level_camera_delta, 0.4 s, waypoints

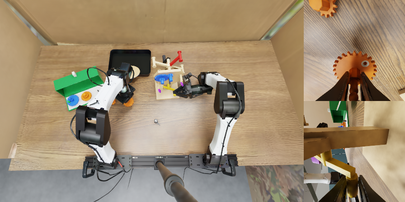R 124 829 337, -97 23 -8, 23 97 2, 15. L -147 815 293, -1 100 -6, 60 6 80, 16. Camera 893, -1 94 33, 100 1 0

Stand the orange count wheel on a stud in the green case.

R500500500500500500485 L405455543509441500485
